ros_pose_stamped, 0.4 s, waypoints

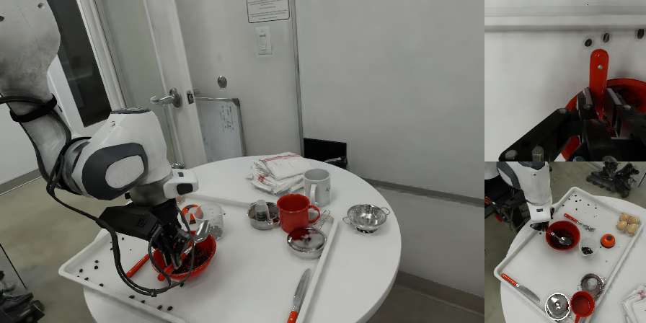R 444 -39 107, -3 0 -100, -10 100 0, 14. Camera 120 -516 576, 72 55 -43, 54 -83 -14
pose: {position: {x: 0.4439, y: -0.0392, z: 0.1071}, orientation: {x: 0.048, y: -0.999, z: 0.000, w: 0.013}}
gripper: {position: 0.0140}

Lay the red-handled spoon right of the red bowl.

pose: {position: {x: 0.4709, y: -0.1433, z: 0.0743}, orientation: {x: 0.053, y: -0.999, z: 0.002, w: 0.002}}
gripper: {position: 0.0000}
